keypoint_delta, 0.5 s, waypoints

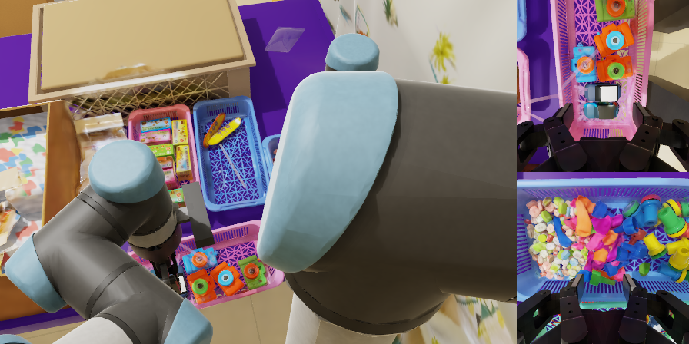R 142 756 493, 1 100 -4, 98 0 19, 46. L -148 709 274, 0 100 0, 28 0 -96, 69. Camera 806, 0 84 54, 100 0 0

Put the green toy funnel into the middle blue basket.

R499517500496500498504500500 L500500500
